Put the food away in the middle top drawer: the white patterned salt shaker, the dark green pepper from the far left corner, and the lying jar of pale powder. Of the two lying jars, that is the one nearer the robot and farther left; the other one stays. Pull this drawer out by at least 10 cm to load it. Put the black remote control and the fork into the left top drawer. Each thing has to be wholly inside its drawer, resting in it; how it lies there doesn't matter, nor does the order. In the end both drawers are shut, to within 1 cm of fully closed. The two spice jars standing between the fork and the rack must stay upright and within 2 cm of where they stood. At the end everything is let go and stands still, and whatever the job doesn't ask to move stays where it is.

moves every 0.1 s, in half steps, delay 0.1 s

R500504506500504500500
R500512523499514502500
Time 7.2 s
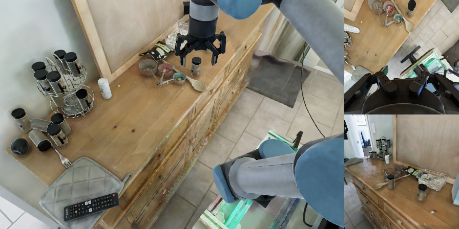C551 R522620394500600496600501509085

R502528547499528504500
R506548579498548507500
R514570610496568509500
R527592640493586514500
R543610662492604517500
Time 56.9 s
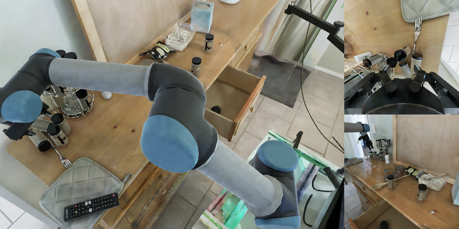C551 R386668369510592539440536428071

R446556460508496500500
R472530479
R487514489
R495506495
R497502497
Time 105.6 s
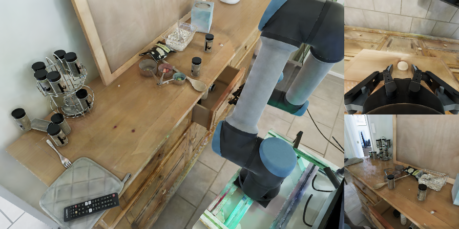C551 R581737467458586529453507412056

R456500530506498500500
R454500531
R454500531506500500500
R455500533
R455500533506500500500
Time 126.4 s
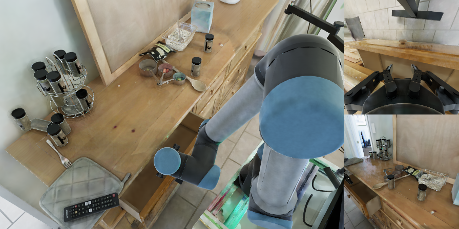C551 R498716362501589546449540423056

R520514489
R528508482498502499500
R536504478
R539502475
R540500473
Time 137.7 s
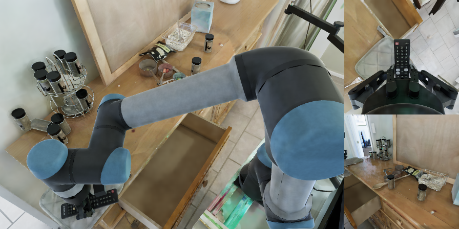C551 R440679307501600500530500405040

R496494499
R498496499
hold
hold
hold
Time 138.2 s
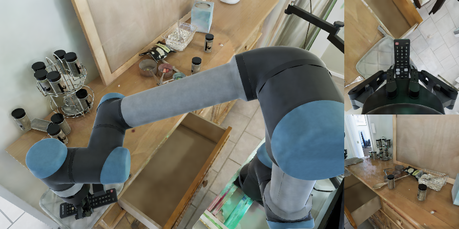C551 R439678307500600500530500404040

hold
R507500502
R529498509501492502490
R561496521501484504490
R602496535502474506490
R645500547503464505490
R682508555504454507490
R714522557506448507490
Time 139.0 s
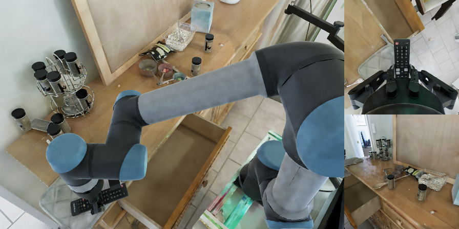C551 R452677311497600501541502409040

R736540556508442508490
R749558550508440508490
R694552536508454506490
R692566530507454504490
R688578523509454504490
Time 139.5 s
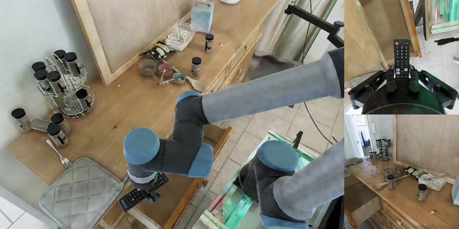C551 R485683318492600503564507424040

R689588518509454504490
R679594513509456504490
R653588509509462502490
R617572504506470500490
R577552502504480501490
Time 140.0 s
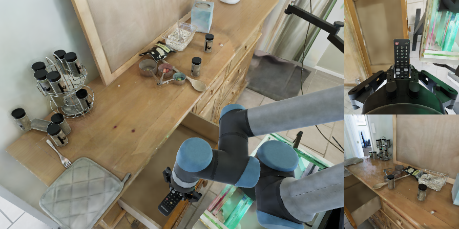C551 R511694320489599506579512440040

R546532502502488499490
R525520502
R515512500
R508508500
R506506500
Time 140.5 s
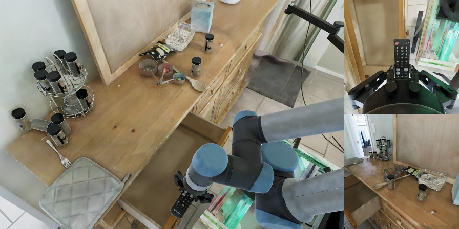C551 R516698320488599506582513445040

R504506501
R502504501
hold
hold
hold
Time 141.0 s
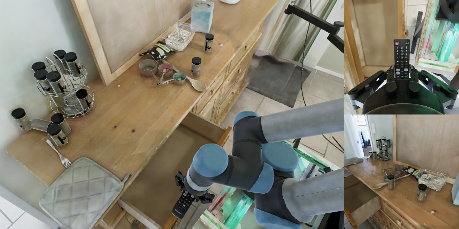C551 R516698321489599506582513445040

hold
R496502501
R483508505
R466518511
R444532521
R423548529
R406566537499500498490
R396586544
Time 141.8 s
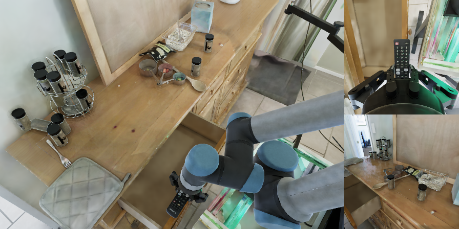C551 R510703323489599506582512445040

R391608551
R394628555
R403644555499500498490
R417654553
R432656549
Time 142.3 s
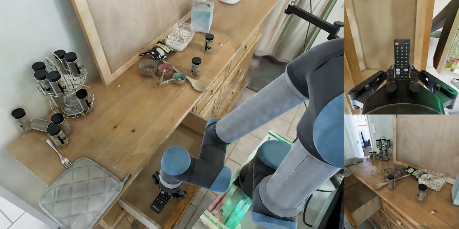C551 R494721331491599505583511445040

R449652542
R464640534
R476618527499500498490
R485590521
R491558513
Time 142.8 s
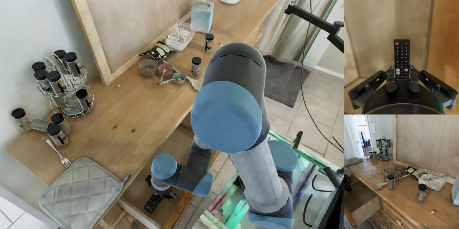C551 R488742336492600505583510445040

R494534508
R495516503
R495508503
R496502501
R496500501
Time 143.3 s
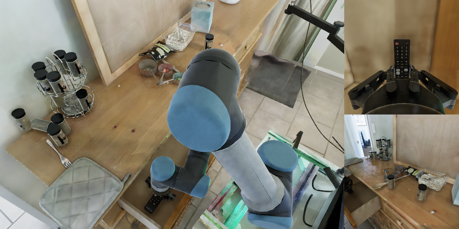C551 R488746337492600505583509445040

hold
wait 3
R500512500
R498524501
R497534503
R497542503
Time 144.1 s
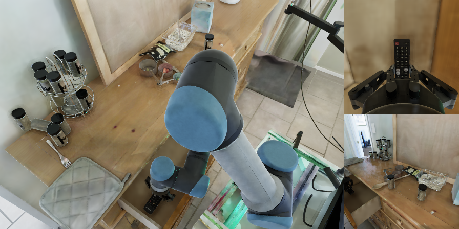C551 R487748337492600505583509445040

R497536503
R499528502
R498518501
R500510500500500500519
R500506500500500500519
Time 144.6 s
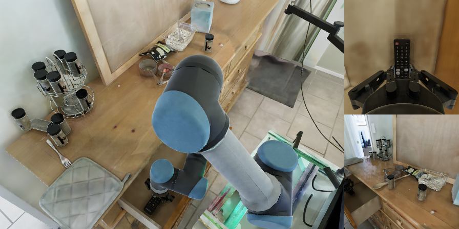C551 R487752338492600505583509445040

R500502500500500500519
R500502500500500500519
R502502499500500500519
hold
hold
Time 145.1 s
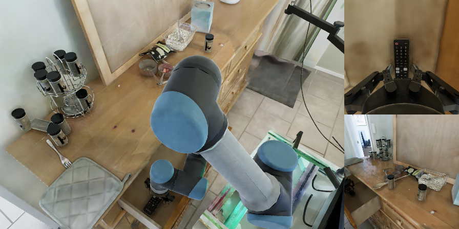C551 R487753338492600505583510445058

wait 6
R500486500
R500474500
R500464500
R500456500
R500452500
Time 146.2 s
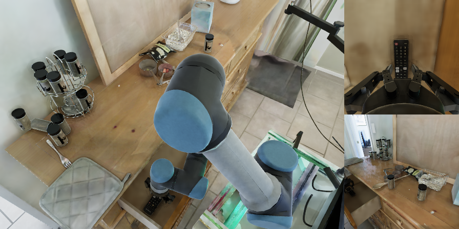C551 R487751337492600505583509445059

R502450499
R502448499501500502471
R501448498501500502471
R499448498500500500471
R499456498
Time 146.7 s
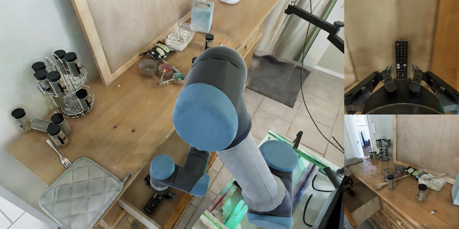C551 R488743337492600505583510445048

R500468500500500500482
R500480500
R500488500
R498494499
R498496499
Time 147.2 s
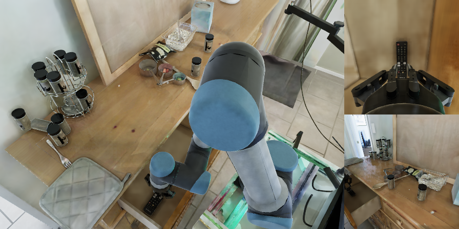C551 R488739337492600505583509445030

R498496499
hold
hold
hold
hold
hold
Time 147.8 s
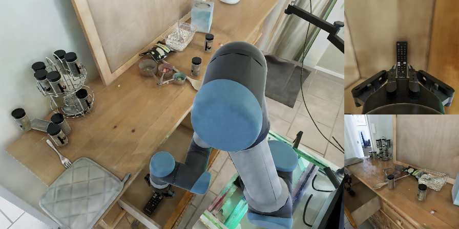C551 R488739337492600505583509445030

hold
R499496498500502500500
R500482492500506500500
R503462479498512499500
R507436465496520499500
R513412449493528498500
R524388434491534496500
R537372422490540494500
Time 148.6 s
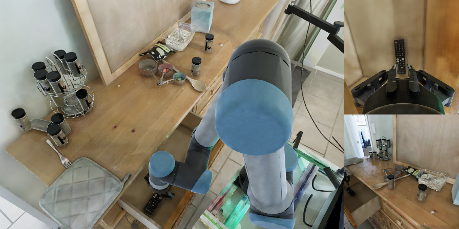C551 R489730332493600504577508437030

R554360413490544494500
R571354409490546494500
R586356409492546492500
R597364414492546492500
R603376421494542491500
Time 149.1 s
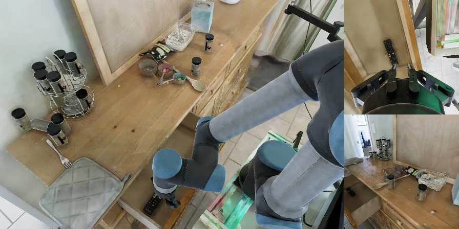C551 R498709319497600500561502421030

R602394432494538493500
R591414445497532495500
R570438461497524495500
R545462476499514496500
R527478487499508498500
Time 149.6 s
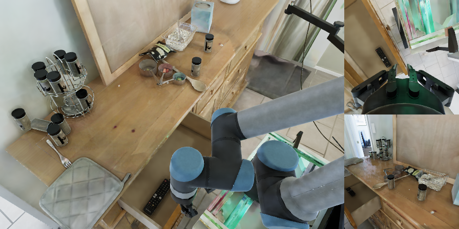C551 R511695310500600498546498411030

R513490493
R505496497
hold
hold
hold
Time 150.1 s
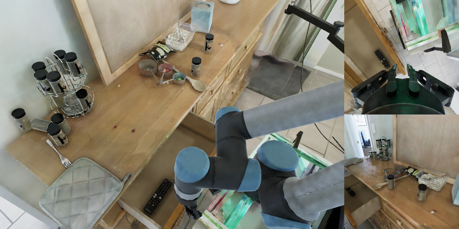C551 R513694309500600498545498411030

hold
R492496502500502500500
R467486509501510502500
R430470518502520501500
R384454531503534503500
R336438543505548505500
R292430559506560509500
R253428573507572511500
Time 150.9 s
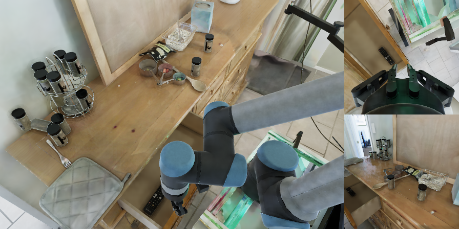C551 R497688313498600500530500405030

R301446561504558509500
R279450573504564509500
R259458584505570511500
R306470572504558509500
R282478584503566512500
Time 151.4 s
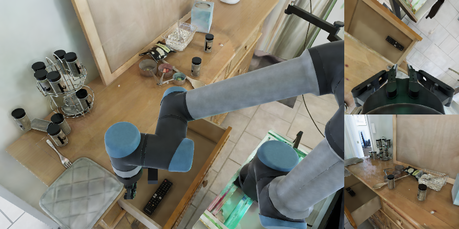C551 R463679323493600504496504400030

R267488597504570514500
R312494580503556510500
R294504591503562512500
R292516598501566512500
R284526607502570514500
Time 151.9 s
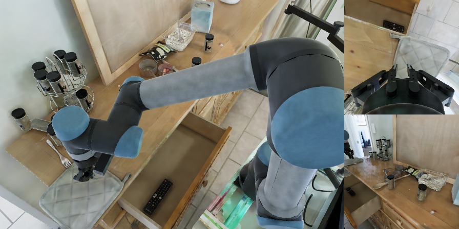C551 R432677335489599508465504407030

R289534609502570514500
R312540603502564514500
R346540590501554512500
R388534569500540508500
R428524548500526506500
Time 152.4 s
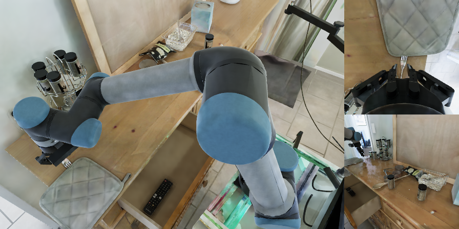C551 R406681348486598513438502421030

R458516530501516504500
R480512518501508502500
R490508511
R496506509
R498506507
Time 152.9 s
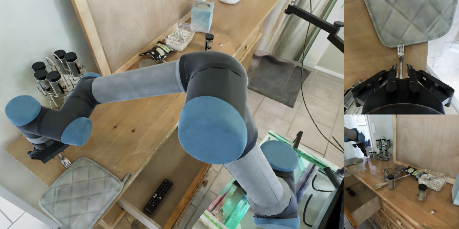C551 R399683352485598514432500427030

R498504507
R499504504
hold
hold
hold
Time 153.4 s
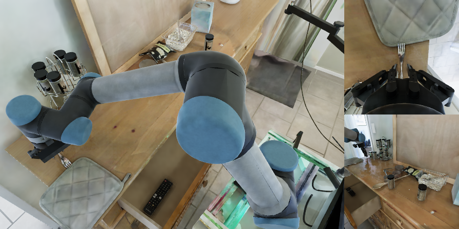C551 R399684353485598514431500427030

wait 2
R504508499
R506516500
R504528501
R501538504
R499540504
R499532504
R501522502
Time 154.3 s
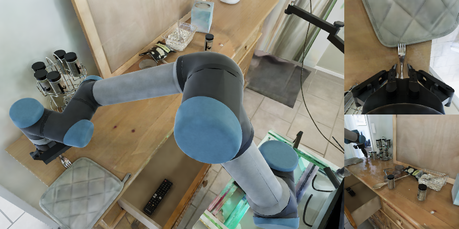C551 R399687354485598514431500427030

R502514501499500498470
R502510499499500498470
R504506499499500498470
R502504499
R502502499500500500481
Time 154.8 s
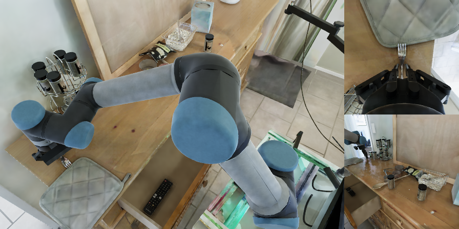C551 R399689354485598514431500427011

R502500499500500500489
R502500499500500500489
R502500499500500500489
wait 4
R499490496
R496478491
R493468487
R490458484
R487450481
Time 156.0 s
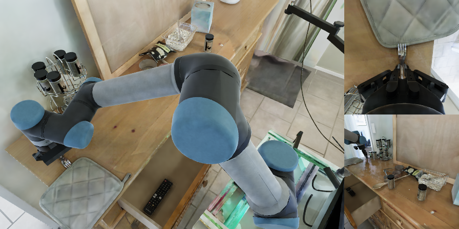C551 R399689354486598514431501427011

R484444479
R484440479
R484440479
R482438480
R482438478
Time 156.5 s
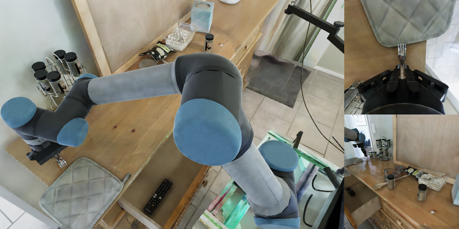C551 R397683351487598514431501427011

R482436478
R482436478
R484436477
R484436477
R484436479
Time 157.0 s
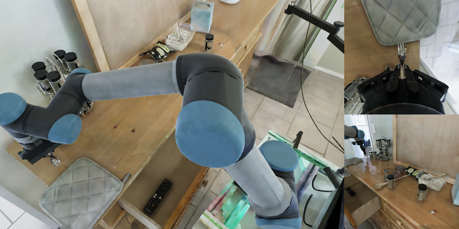C551 R395676348487598514431501427011

R484436479
R487446483
R490458486
R491468490
R494474493
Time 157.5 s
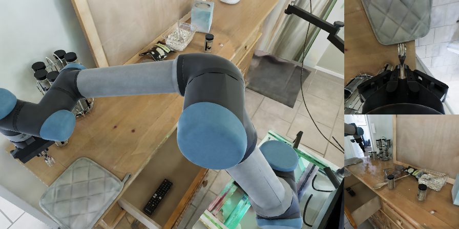C551 R394671346487598514431501427011

R495478495
R495480495
R497482497
R497486497
R499490498
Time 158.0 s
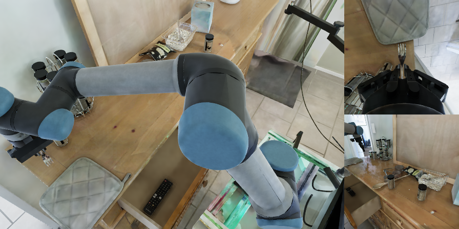C551 R393669346486598514431501427011

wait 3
R500504500
R500506500
R500506500
R500506500
R500504500
R500504500
R500504500
R502504501
R511500501499496498490
R523494502499490496490
R540488502499484496490
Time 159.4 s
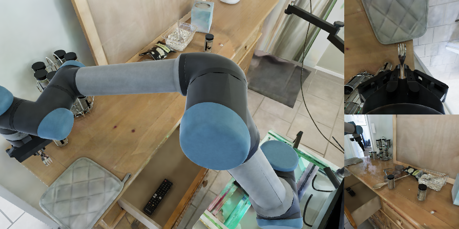C551 R394668346485598514432501427011

R559478503498476494490
R578470504498468494490
R596464504498462492490
R615462503496454493490
R632462500496448491490
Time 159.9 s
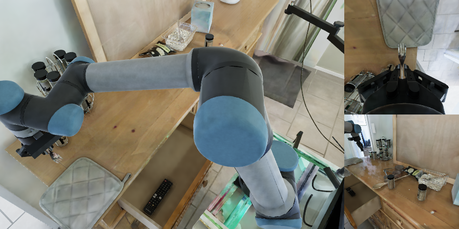C551 R402665346487598512442502419011

R648462496496442491490
R661466493494438491490
R674472487494434493490
R686478482492430494490
R696488475493426496490
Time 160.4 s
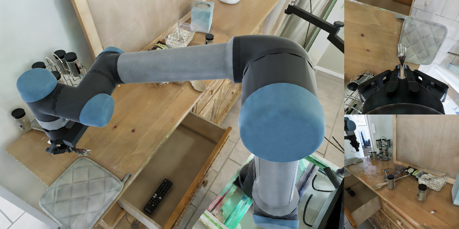C551 R427660344489599504473501404011

R705496469491422496490
R709508461491420498490
R713520454492420500490
R714532450490420501490
R713542444490420503490
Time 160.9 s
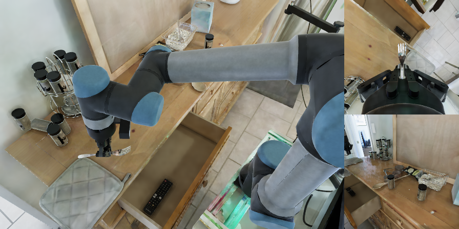C551 R458661339491600496513497401011

R707554439489420505490
R702566434489420507490
R693576431490420509490
R684584429490422511490
R673590427491426513490
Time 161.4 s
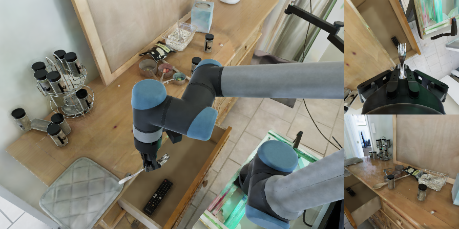C551 R488670329492599487553493415011

R661596429489430513490
R647598430489434513490
R634600434491438515490
R620598437491442515490
R605594443493448514490
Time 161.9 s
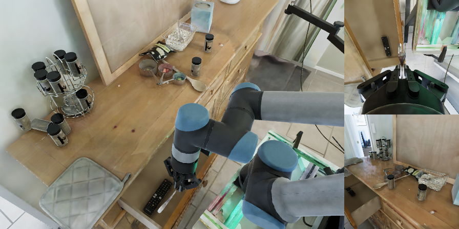C551 R511684319491597479579494440011

R592588447493454512490
R577580455495460512490
R562568461494466510490
R548556469496474509490
R534540479498480507490
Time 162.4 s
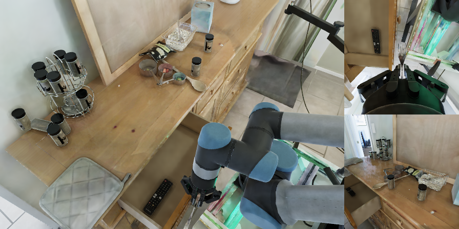C551 R523696312491596474591497459011

R521526486499488504490
R513514493499494502490
R505508497
R504504499
hold
